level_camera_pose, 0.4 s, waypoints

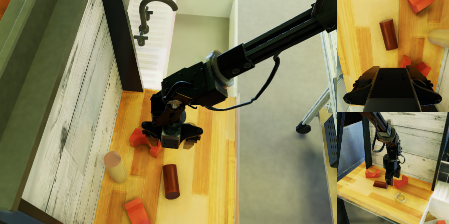R 5 528 238, -2 100 -1, -99 -2 11, 45. Camera 683, 0 87 49, 100 0 0
R501632310498600499401498511045

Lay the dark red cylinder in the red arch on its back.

R500636302499600499400499492046
